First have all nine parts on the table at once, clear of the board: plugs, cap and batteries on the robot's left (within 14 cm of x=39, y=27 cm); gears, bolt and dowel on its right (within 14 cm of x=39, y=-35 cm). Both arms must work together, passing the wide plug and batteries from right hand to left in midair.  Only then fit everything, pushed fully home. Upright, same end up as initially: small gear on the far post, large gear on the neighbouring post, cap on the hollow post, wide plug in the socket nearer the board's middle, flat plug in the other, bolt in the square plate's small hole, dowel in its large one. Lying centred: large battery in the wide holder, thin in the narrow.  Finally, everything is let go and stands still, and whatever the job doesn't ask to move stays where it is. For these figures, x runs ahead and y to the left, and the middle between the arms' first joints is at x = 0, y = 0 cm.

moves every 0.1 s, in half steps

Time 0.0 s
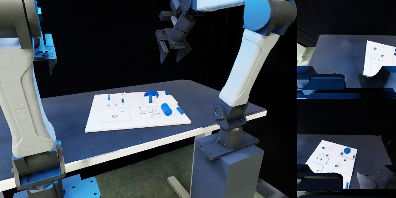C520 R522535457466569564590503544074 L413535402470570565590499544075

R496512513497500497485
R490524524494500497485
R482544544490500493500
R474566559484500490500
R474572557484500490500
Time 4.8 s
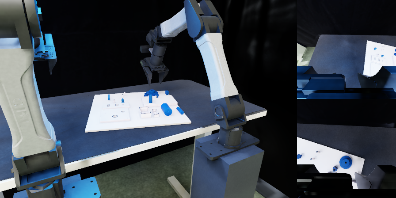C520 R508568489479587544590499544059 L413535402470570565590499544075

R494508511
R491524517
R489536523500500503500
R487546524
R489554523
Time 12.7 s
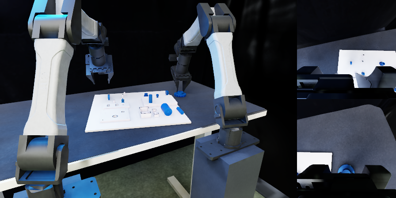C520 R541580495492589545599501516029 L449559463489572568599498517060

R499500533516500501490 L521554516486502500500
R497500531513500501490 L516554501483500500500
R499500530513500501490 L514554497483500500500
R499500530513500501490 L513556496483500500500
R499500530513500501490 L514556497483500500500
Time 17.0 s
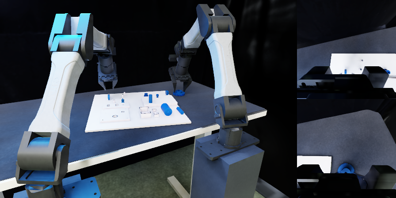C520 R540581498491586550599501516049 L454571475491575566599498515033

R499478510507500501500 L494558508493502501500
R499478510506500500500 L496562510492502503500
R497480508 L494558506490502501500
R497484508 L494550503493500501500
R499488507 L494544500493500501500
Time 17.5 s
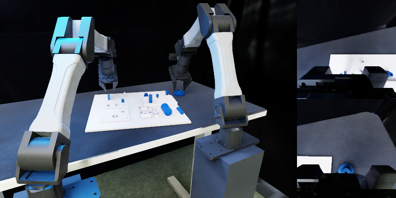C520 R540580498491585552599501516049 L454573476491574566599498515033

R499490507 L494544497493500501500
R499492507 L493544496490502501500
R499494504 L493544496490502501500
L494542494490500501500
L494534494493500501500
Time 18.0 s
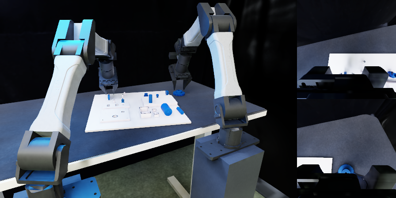C520 R540579499491584553599501516049 L454577476491576564599499515033

L496514496
L496500499
hold
hold
hold
hold
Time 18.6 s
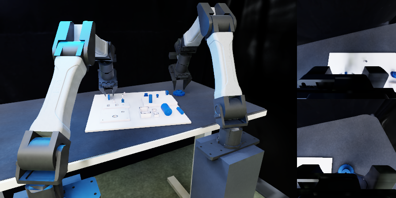C520 R540578499491584553599501516049 L453579476491577564599499515033

L501498499500502500467
L501498499500500500467
L501498499500500500481
L501498499500500500493
L503498497499500499493
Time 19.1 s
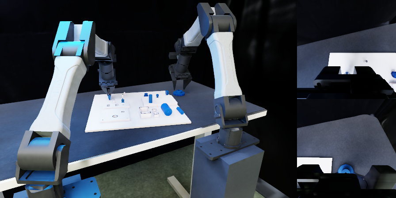C520 R540578499491584553599500516049 L453579476490577564599500515007

L503498497499500499493
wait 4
R501480493 L501476499
R501458487 L500452497
R499436482501500501510 L480444480
R499420479504500501510 L460448460500502500493
R496424479504500501506 L449460443
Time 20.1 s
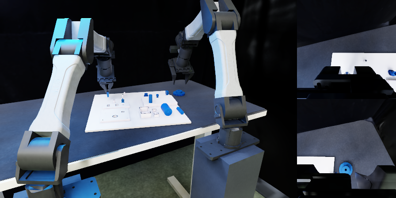C520 R541569497491582556599501516060 L450574473490578562599500516007

R490454476511500503500 L436458436501504501493
R483488472516500504500 L435454441507506501493
R476516465518500504500 L438458443511508500493
R479528476513500504500 L459458473516510499493
R476524490520502506500 L460460477517510500493
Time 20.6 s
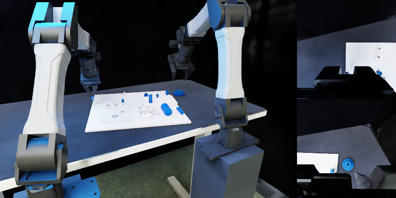C520 R539564491489577563598500518060 L437573459490581557599501516007

R476514496528504509500 L458462474518510501493
R473510490534504509500 L449466457516510501493
R475504497528504509500 L456462470516508501493
R475498503531504509500 L452460474517508503493
R475500500533506510500 L452462472518510501493
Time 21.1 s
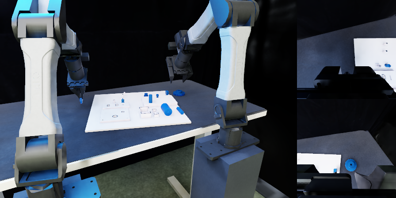C520 R535566488487565575598499518060 L427573450491581558599500515007

R475506489533504510500 L449468457516512501493
R477508491525504509500 L458470466514510503493
R476504496527504510500 L453470467516510504493
R477502494531504511500 L455472466516512504493
R476504487533504510500 L453474459514512503493
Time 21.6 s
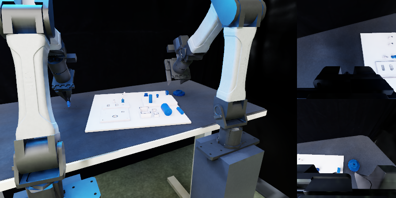C520 R532567484486552585598498517060 L416573440493581559599499513007

R479504490527504510500 L456472467514510503493
R479500493530504510500 L470490484517508506493
R480496491531504511500 L489504500518508507493
R480500486528504511500 L499514504517508506493
R483498489524504510500 L500512508517508506493
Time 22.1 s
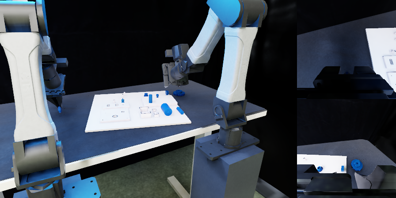C520 R528568480485538591599498517060 L411577434494580560599499512007

R486494494521504510500 L499500516518506507493
R490498496517504509500 L499498516516506504493
R492506494513502507500 L499500513511504503493
R493514490508502506500 L499504510508504503493
R493520487507502504500 L500512506504504501493
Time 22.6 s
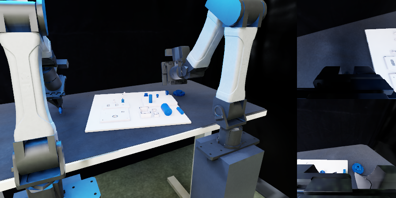C520 R526565480485526596599500516060 L411577436494577563599500510007

R493526487504500504500 L501520501
R494530489 L503522500
R496534490 L503522500
R499538490 L503522500
R499544487493500499500 L504522499
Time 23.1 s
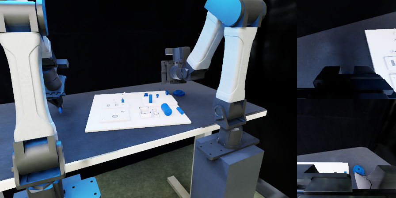C520 R525562480485520597599501516060 L410578436493577564600500510007

R499546487492500497500 L503522497
R499548487490500496500 L503520497
R500540489492500497500 L501512499
R500520494 L499504501
hold
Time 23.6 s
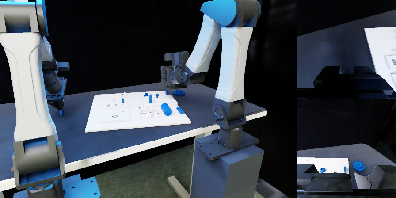C520 R526568478485524596599500516060 L411580436495576564600500508007

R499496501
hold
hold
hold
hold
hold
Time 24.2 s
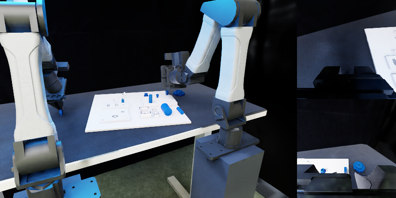C520 R525568478485523596599500515060 L411580436494576565600500508007

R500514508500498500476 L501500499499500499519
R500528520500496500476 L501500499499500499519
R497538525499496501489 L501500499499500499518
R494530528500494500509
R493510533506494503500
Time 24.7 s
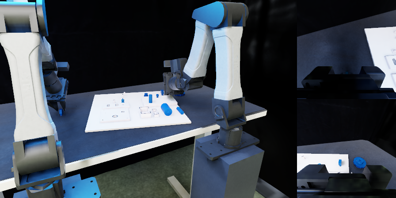C520 R526577479486528595599499515035 L411580436495576565600500508026

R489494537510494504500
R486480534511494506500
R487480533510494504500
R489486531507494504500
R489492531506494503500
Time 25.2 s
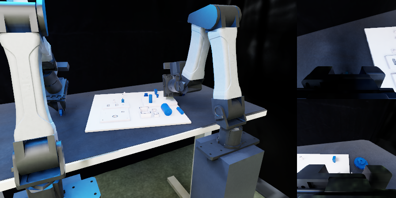C520 R525579481485526595599500515035 L411580436495576565600500508026

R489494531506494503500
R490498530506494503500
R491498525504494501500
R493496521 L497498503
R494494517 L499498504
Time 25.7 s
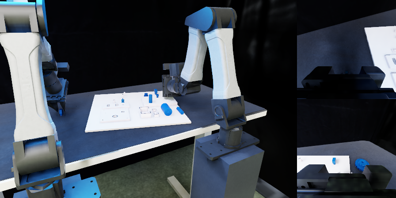C520 R524580483485524596599501515035 L411581435495577564600499508026

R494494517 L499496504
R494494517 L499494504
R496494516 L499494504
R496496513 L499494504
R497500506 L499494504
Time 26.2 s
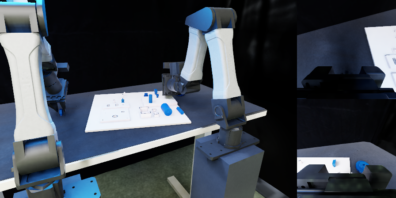C520 R524578485483522596599502517035 L411581436495577564600499508026

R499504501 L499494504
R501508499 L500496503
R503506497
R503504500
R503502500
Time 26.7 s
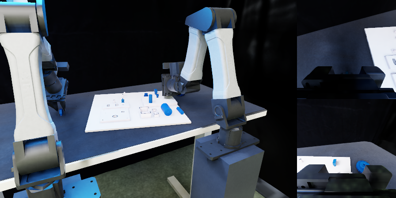C520 R523579485482524595598501518035 L411580436495577564600500508026

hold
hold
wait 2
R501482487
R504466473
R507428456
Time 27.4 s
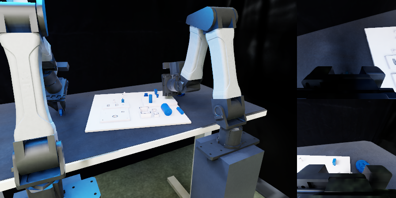C520 R524578484483525595598500518035 L411580436495577564600500508026

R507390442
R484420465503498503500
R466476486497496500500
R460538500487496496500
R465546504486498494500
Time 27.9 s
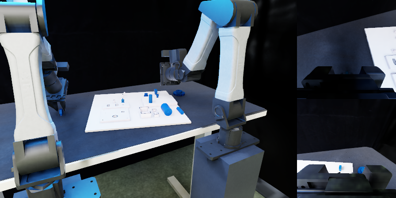C520 R520566482478522595597501522035 L411580436495577564600500508026

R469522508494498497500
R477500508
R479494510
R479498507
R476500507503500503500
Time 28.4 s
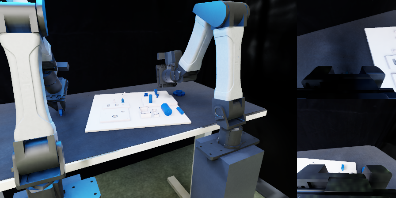C520 R516569484476525594597500525035 L411580436495577564600500508026

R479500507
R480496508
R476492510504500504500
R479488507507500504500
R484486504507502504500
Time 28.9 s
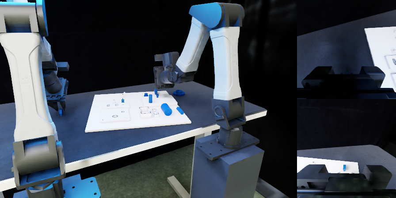C520 R513571485475526593597500526035 L411580436495577564600500508026

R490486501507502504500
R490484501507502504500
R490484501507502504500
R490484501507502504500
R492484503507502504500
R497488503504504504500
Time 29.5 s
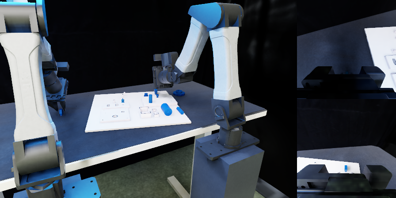C520 R512570485475524594597500526035 L411580436495577564600500508026

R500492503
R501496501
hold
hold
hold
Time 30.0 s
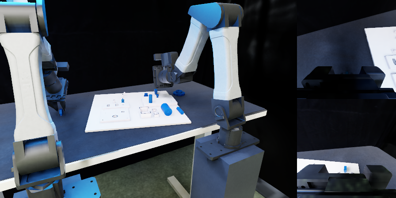C520 R512570485476524594597500524035 L411580436495577564600500508026

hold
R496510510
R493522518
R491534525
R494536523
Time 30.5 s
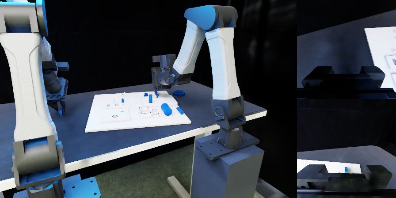C520 R511573488476524594597501524035 L411580436495577564600500508026

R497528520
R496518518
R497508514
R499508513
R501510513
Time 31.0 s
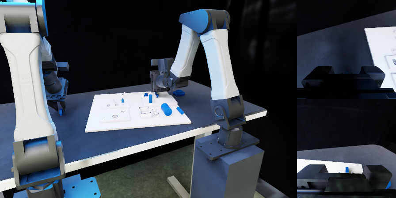C520 R509576490476524594597501524035 L411580436495577564600500508026

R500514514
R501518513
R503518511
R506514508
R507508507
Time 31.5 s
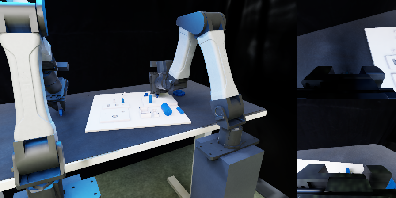C520 R508578492476524594597501524035 L411580436495577564600500508026

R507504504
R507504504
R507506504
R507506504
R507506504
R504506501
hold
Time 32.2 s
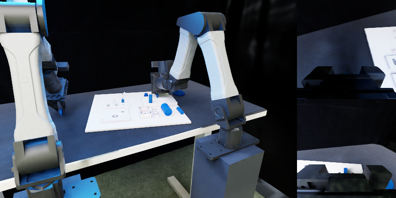C520 R510579493477523595597501523035 L411580436495577564600500508026

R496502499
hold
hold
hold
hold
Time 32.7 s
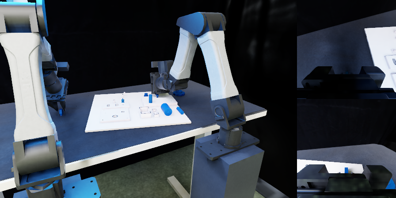C520 R509579493476524594597501524035 L411580436495577564600500508026

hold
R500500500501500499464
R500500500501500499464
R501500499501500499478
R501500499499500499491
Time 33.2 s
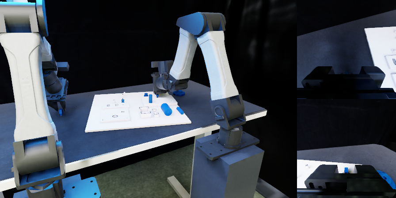C520 R509579493476523594597501524009 L411580436495577564600500508026

R501500499499500499491
R501502499499500499491
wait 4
R501478499 L500480492
R501454499 L501458484
R499408496 L517432475496494499534
R496362496 L530410468492488497534
R480378472504496501491 L544412470489480494521
R466424443501492501491 L554424477486476494500
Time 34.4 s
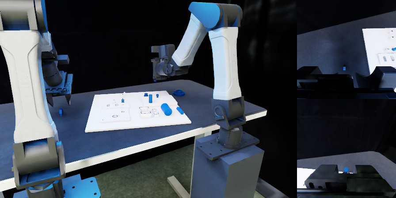C520 R508559493474518595597503525009 L415571431494580560599498513061

R459490414493490496491 L561438479483472491500
R472530424486494491491 L540458480486476494500
R482538422486498491491 L537458477486472494500
R486522424492500494491 L538452476484470496500
R482508414496500499491 L545442477484468496500
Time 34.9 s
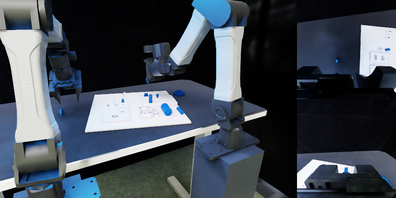C520 R499560479466523591594500535009 L425567427490587549597496526060

R482500428 L541444487490474496500
R482500431499500501491 L540448483489474494500
R485504428497502503491 L541452476486470494500
R482508417496502501491 L548448475483468494500
R485506431 L542458480487474496500
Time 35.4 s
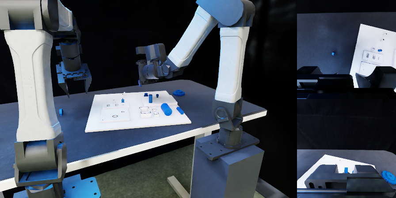C520 R490560465459523589591500542009 L435560425487591541592496538060

R487504434497502503491 L544464479486474494500
R490508431497504503491 L544472473480472494500
R486510418496502501491 L548468472477468494500
R489506432 L541476482480474494500
R492504435496502501491 L540490472480476494500
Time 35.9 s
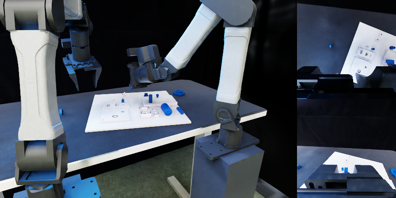C520 R482560452453523586588500548009 L445553422486594533586495550060

R493506434497504500491 L538496465477476494500
R487510422497502500491 L542494460479476496500
R492512432 L537490475483482497500
R496512436497504500491 L531492477490486499500
R497510438497504500491 L523494477493490501500
